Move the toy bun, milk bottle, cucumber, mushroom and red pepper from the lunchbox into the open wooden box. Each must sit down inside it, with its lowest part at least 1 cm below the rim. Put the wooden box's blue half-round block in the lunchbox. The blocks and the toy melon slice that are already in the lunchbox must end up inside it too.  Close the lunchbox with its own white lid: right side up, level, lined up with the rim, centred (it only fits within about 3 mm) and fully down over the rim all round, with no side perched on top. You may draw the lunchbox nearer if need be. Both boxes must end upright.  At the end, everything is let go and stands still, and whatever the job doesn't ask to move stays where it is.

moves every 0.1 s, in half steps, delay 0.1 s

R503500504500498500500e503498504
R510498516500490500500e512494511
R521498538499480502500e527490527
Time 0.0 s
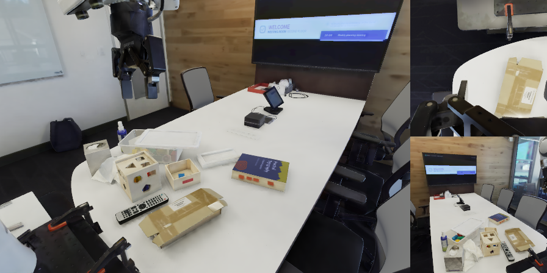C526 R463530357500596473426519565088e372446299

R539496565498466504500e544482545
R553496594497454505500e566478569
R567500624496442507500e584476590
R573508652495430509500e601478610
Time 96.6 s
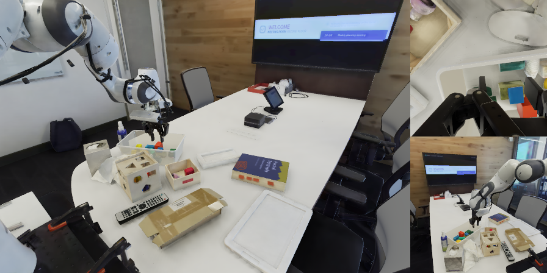C526 R435622490501600502405500531050e405494392

R485522537496482500500
R490518533496484500500
R495514527496488500500
R495514522497488501513
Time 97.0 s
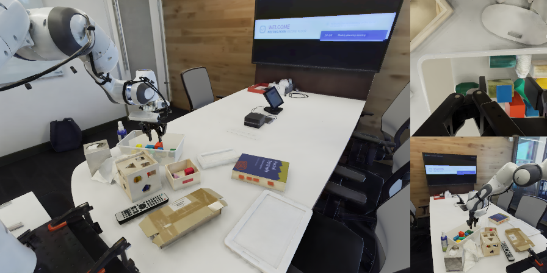C526 R431624495501600501403500524050e404499394

R493514519497488501513
R490514515497488501509
R488514514497488501500
R493512514496490500500
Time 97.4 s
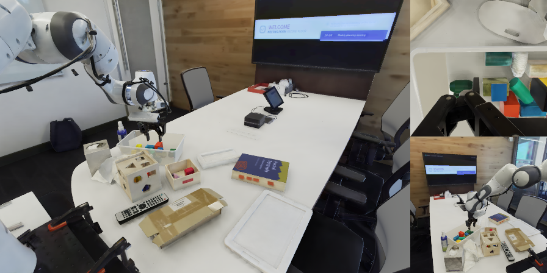C526 R429625496500600502402500520063e403501395

R498510513496492500500
R502508510496494500500
R505508507497494501500
R505506507
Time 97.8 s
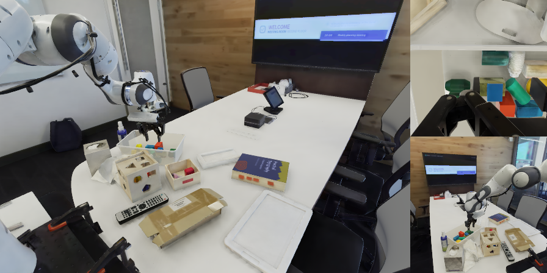C526 R428626497500600501402500518062e403502395

R505506507
R505504507
R505502507
R506500505
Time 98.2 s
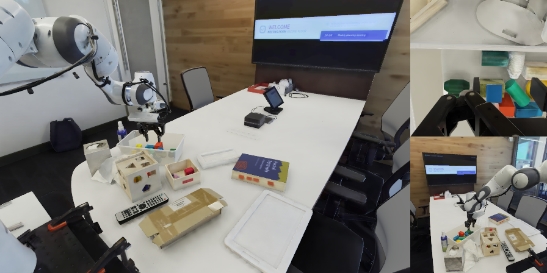C526 R428626497500600500401500516062e403503395

R505500503
hold
hold
hold
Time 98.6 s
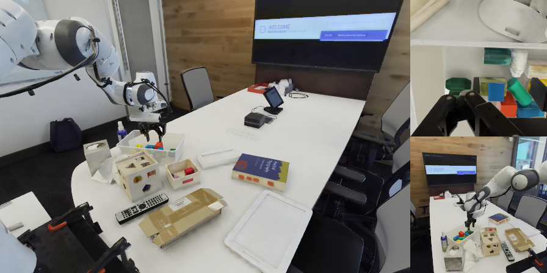C526 R429626498500600500401500516062e404504396

R496498498
R496498498
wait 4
R502528505501508498500
R502556514503514499500
R501560516503514499500
R502580519504512500500
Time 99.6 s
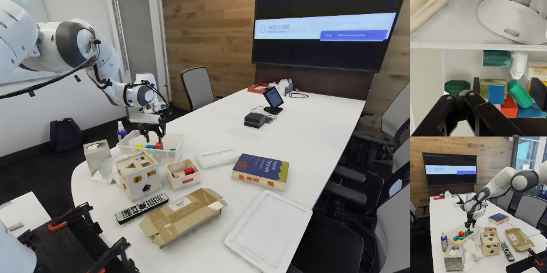C526 R428629498500600499401500517062e404506396

R503590520505508498500
R503590521507506499500
R502590519507506499500
R502584519507506499500
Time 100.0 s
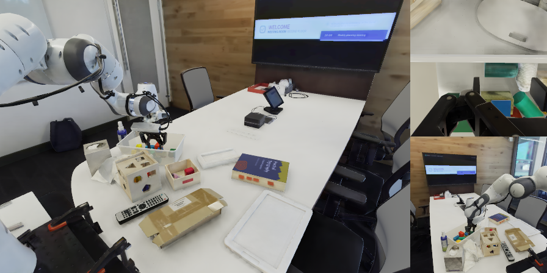C526 R429641497500600499402500518062e404515398

R501560521506506501500
R501544521504506500500
R501532521504506500500
R498526517504506500500
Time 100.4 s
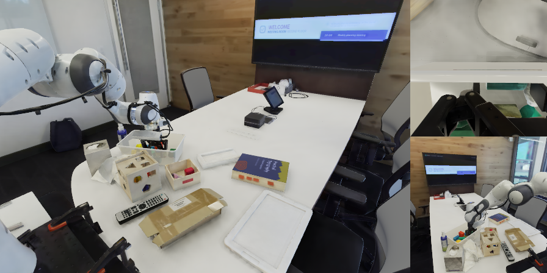C526 R429650497500600499402500518062e405523398

R498524513504506500500
R495518509502506501500
R496514507502506501500
R503510508504506502500
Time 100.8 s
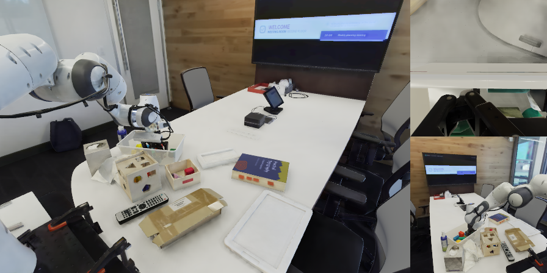C526 R429652497500600499402500518062e405526398

R508508506
R510512507
R509518509
R504518511
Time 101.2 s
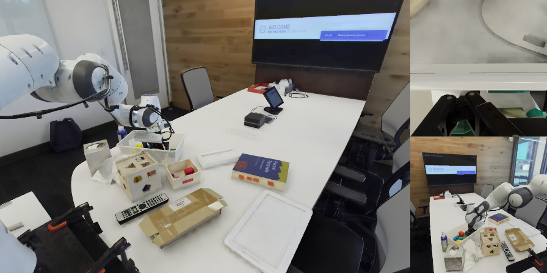C526 R430653497500600499402500519062e406527398

R502522510
R502522510
R502520505
R501518498501502498500
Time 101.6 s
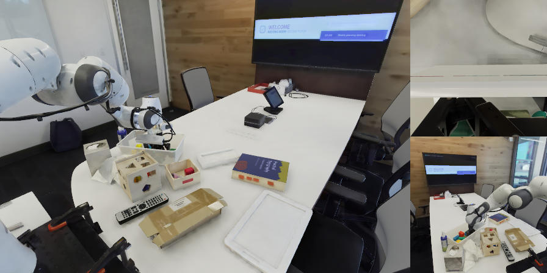C526 R431655497500600499402500520062e406529397

R500512500
R499508502
R498506504
R500506504
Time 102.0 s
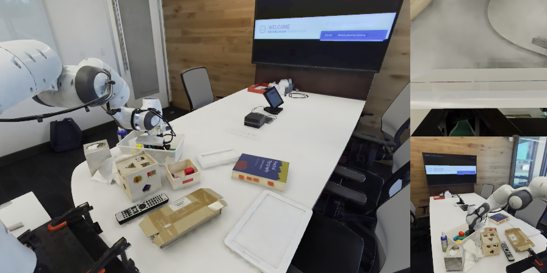C526 R432656496500600499402500520062e406530397

R500506504
R500506504
R500506504
R499504506
R499502506
R499502506
R500500504
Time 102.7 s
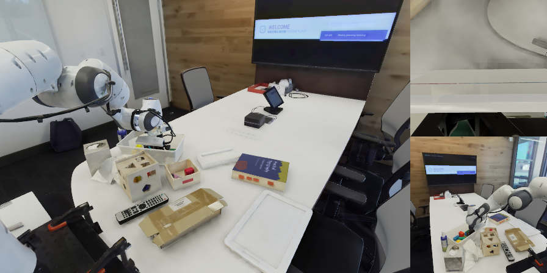C526 R432656496500600499402500520062e406530397

hold
hold
hold
hold
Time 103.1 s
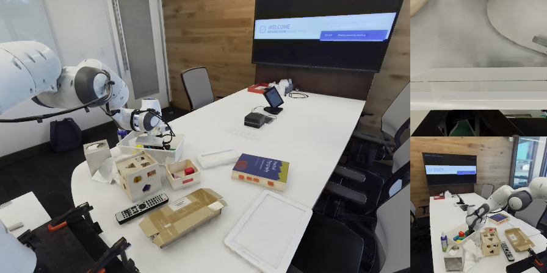C526 R432656497501600500402501520062e406530397

hold
R498500499499500502460
R498500499499500502460
R498500499499500502460
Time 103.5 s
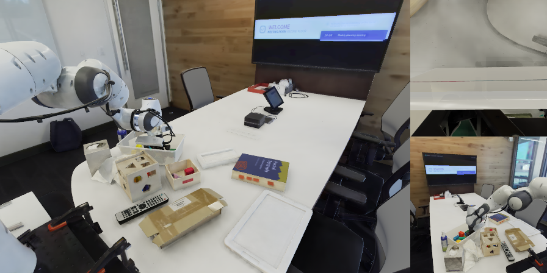C526 R432656497501600500402501521055e406530397

R499502497499500502460
R499502497499500502460
R499502497499500502460
hold
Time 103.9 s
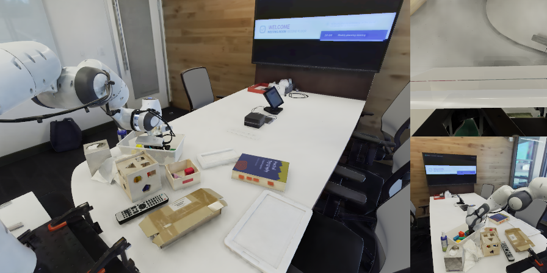C526 R432656497500600500402500521051e406530398

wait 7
R497464487
R494426477497498501490
R495410475
R494398477
R492372476
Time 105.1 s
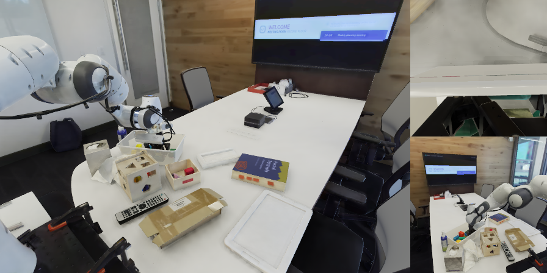C526 R432652497500600500402500522051e406525398

R489356472
R489338472
R489328470
R501346458499486502490
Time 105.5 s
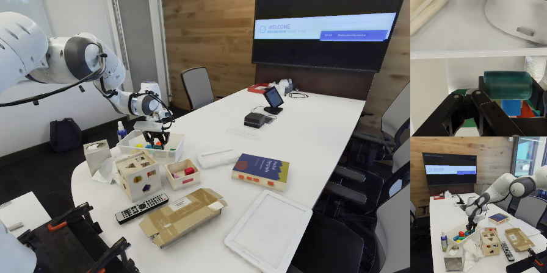C526 R433635498500600500402500522051e406511397

R515370447500478500490
R533408430502466501490
R548438419502458501490
R559462414504452500490
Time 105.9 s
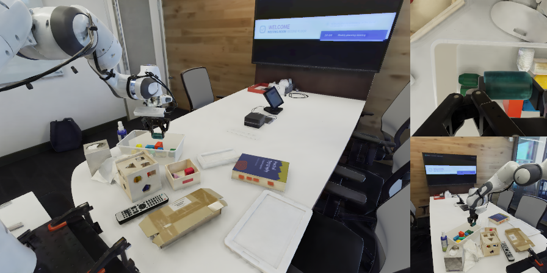C526 R436618495499600501401499512051e407497393

R563474415505448498490
R543478432506460496490
R542488439506460496490
R543494441507456495490
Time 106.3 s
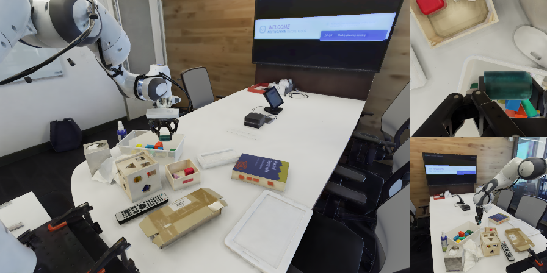C526 R447617485497600502400497491051e413491388

R550512442507454495490
R557526441507454495490
R544522453507464495490
R537530463507470495490
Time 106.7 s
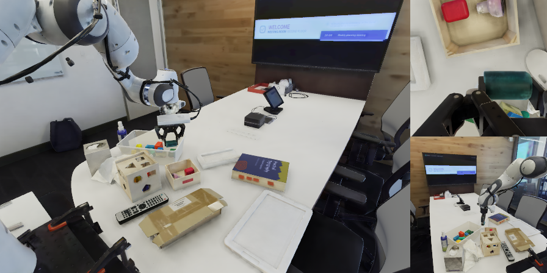C526 R456622477496600503405497470051e419491386

R529536474507476495490
R523540480505480494490
R519538485504482496490
R517530488504484496490
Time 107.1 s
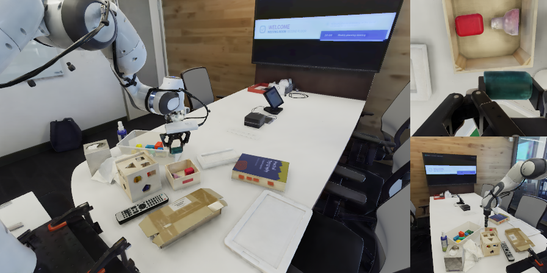C526 R460629472496600503407497462051e424493385

R515518497507486495490
R512512499505490494490
R510506498505490494490
R505506498503492495490
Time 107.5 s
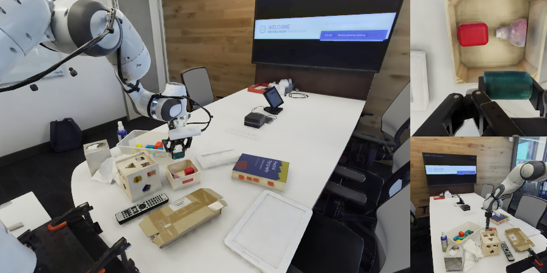C526 R462633470495600504409497460051e425495385

R506506496503492495490
R506506496503492495490
R509506496503492495490
R507500499505492494490
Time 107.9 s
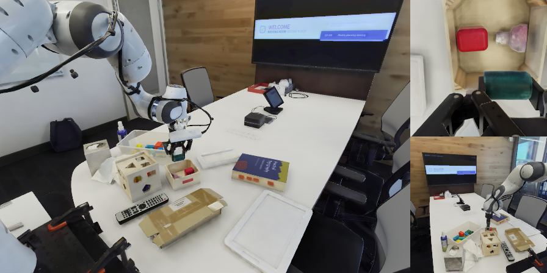C526 R462635469495600503409497459051e426496385

R507496504505492494490
R504492504505494494490
R502490505505494494490
R502490505504494496490
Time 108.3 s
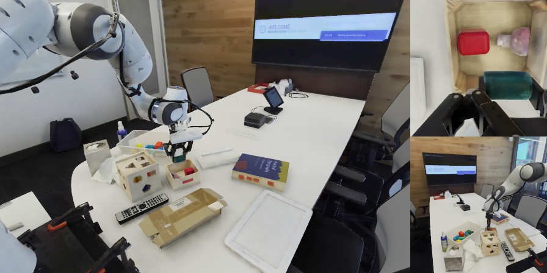C526 R463636468495600503409497458051e426497385

R502490505503494495490
R501492503502496496490
R501492498
R499494497
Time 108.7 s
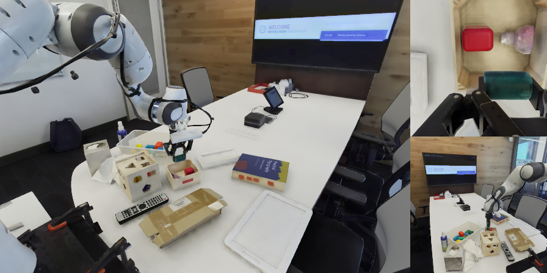C526 R463636470497600504411500455051e427497385

R498494495
R496494494
R496494494
R497494496
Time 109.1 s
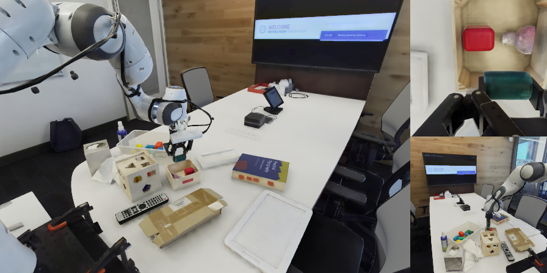C526 R463636470498600505411500455051e427497385

R499494497
R499496497
hold
hold
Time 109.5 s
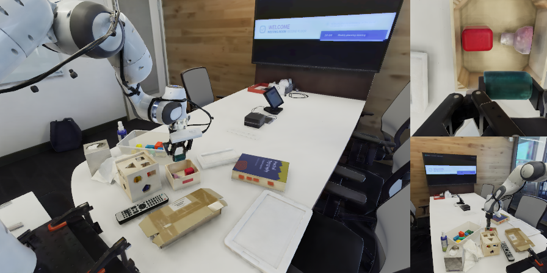C526 R463635469498600504410500455051e427496384

hold
hold
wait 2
R505526512509500500490
R509552522518500500490
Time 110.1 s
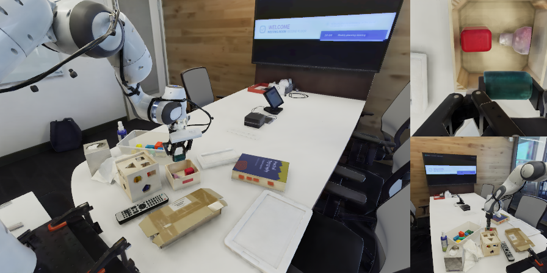C526 R463635469498600505410500456051e427496384

R509574522516500499490
R508588515512500499490
R507586513505498498490
R509572518
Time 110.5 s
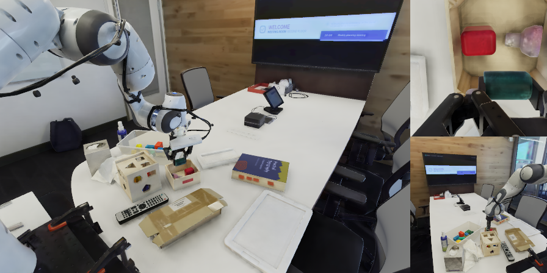C526 R463644469498599510409503458051e429501385

R511552523
R512538524
R512528522
R510532521503496499490
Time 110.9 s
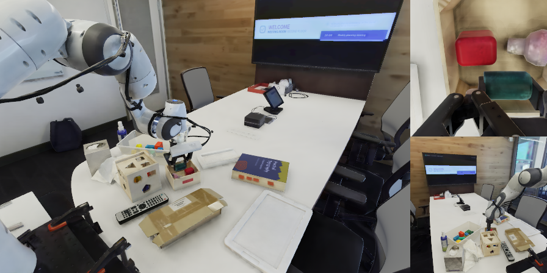C526 R463648469498599510409503458051e429505386

R509534518
R509534518503494499490
R509536518503494499490
R507534517503494499490
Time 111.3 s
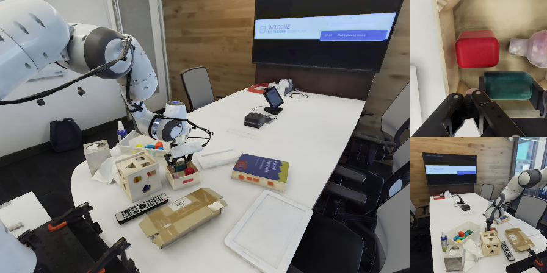C526 R463650470498599510409503458051e430507386

R505528512
R502522505500494500490
R502518505
R504516506
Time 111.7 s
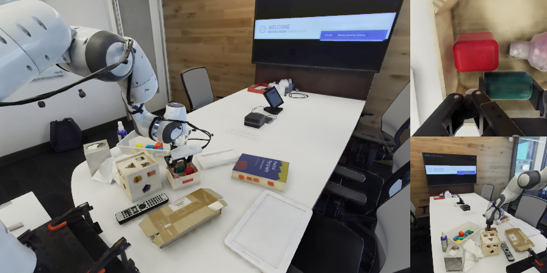C526 R463652469498599510409502458051e430508387

R504516506
R504516506
R504516506
R503514508
R504510509
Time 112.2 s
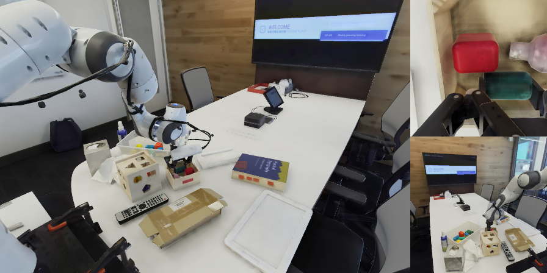C526 R463653469498599510410502457051e430509387

R503506508502500501514
R502502505502500501508
R501500503500500500508
hold
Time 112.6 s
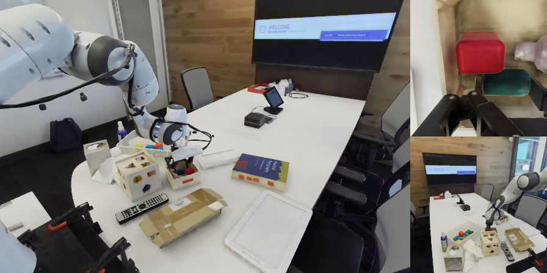C526 R464654470498599510410503456058e430510387

hold
R496498498
R496500498
R496500498
R496500498
R496500498
R496500498
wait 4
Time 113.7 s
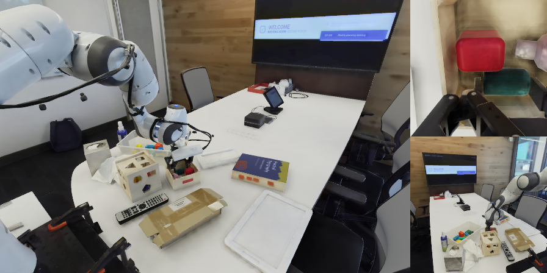C526 R463654470498599510410503456059e430510387

hold
R496460487
R489422474497502501500
R489380474
R489346474
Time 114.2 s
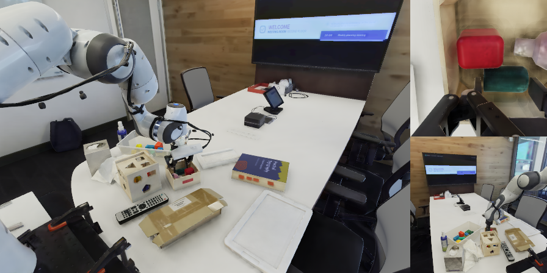C526 R463651471498599511410503456059e429507386

R486334484
R482334491496504500500
R462372508494518499500
R444408523492532498500
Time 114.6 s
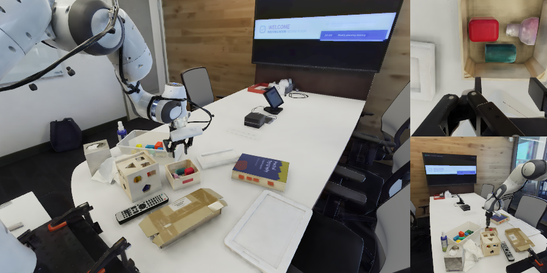C526 R463629472498599510410503456059e426493383

R449450517492528498500
R442480522490530497500
R444494527490532497500
R443498536490534497500
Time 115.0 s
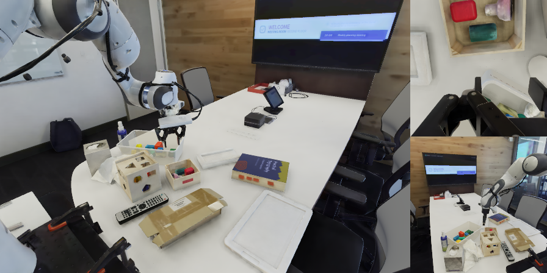C526 R454621477499600507405501468059e420487384

R438500547492534498492
R434506554493536496492
R434512556493536496495
R434518556491538495500
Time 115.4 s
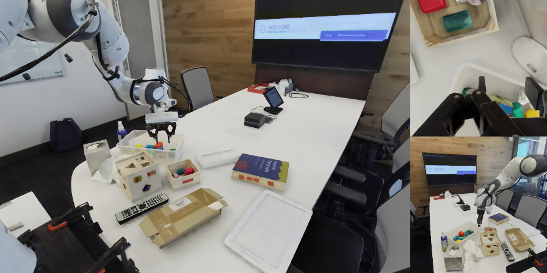C526 R442620483499600503402499482051e412489388

R435520557490538497500
R441522555491536495500
R447522552493534496500
R456522547493530496500
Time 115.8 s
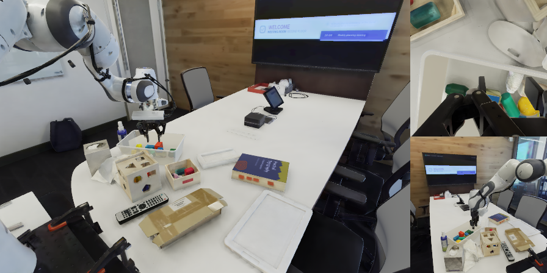C526 R429622490499600498400499498051e406494392

R466520541495526497500
R477518536496524496500
R485516530496520496500
R491514527496518496500
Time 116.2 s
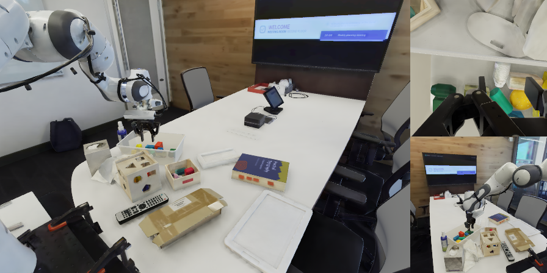C526 R421624494498600495400499509051e402500395

R499510520497514496500
R501508516499512497493
R501508512499512497493
R497506510499512497493
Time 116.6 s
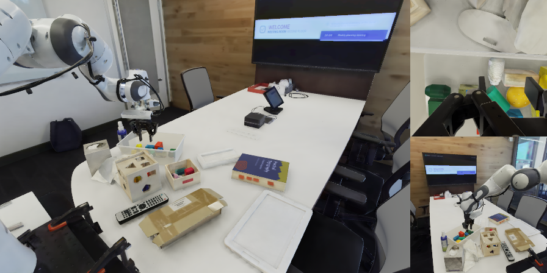C526 R418625497498600494401499513048e400503396

R494506508497512496500
R492504507497510496500
R499504506497508496500
R506504505500508496500
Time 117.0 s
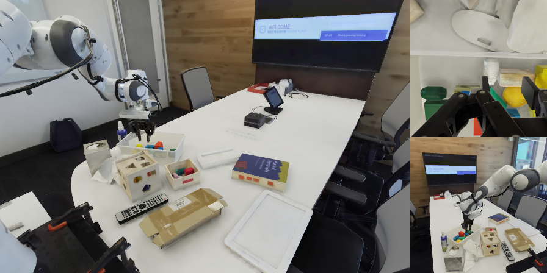C526 R415625497497600493401498516043e399504396

R512504504500508496500
R514504503500506496500
R514504503500506496500
R513504505500506496500
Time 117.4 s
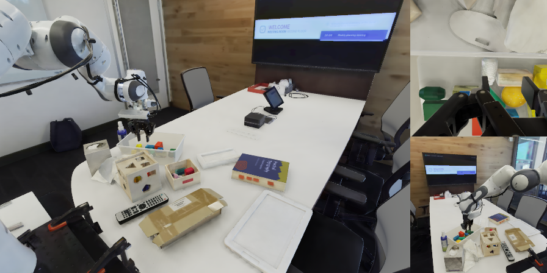C526 R415625497497600493401499517043e399505397

R512504504
R507504504
R505504503
R503502504
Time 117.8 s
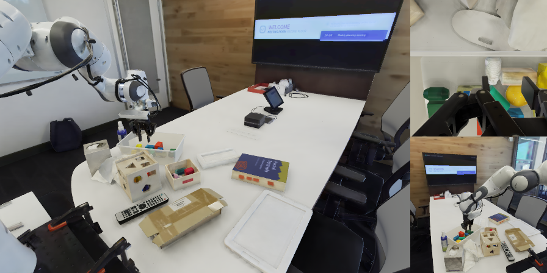C526 R416625498499600493402500519043e399505397

hold
hold
hold
hold
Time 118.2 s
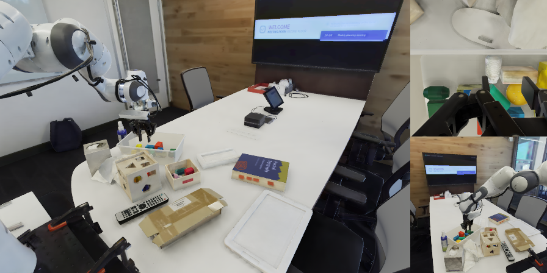C526 R417626498499600493402500519043e399506397

hold
R502500496
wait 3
R501528507
R503556517503500499500
R502562519
R503580517
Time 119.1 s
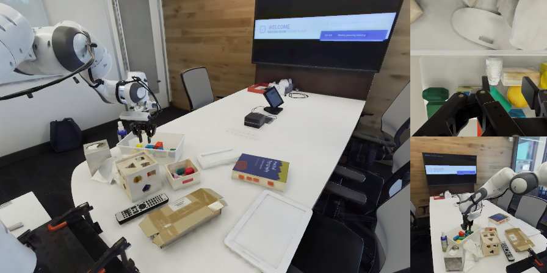C526 R417629498499600493402501519043e399509397

R503590515
R503586515
R505584516506500501500
R505576516506500501500
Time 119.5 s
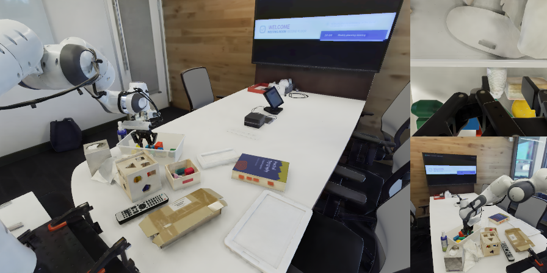C526 R416641497499600491402501519043e399518399

R507564517506502501500
R506554519506502501500
R506540519506502501500
R507528517506502501500
